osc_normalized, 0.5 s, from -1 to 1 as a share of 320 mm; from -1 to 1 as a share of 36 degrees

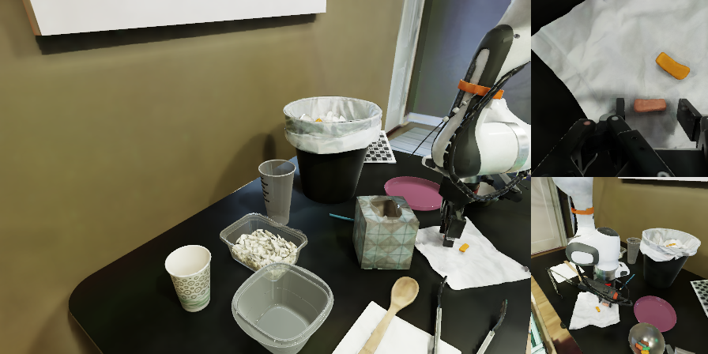R 355 -157 22, -1 3 -100, -42 90 3, 54. Camera 221 604 543, 63 -62 -46, -72 -69 -4

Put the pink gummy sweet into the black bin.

[-0.001, 0.000, -0.001, -0.003, -0.001, 0.002, -0.22]
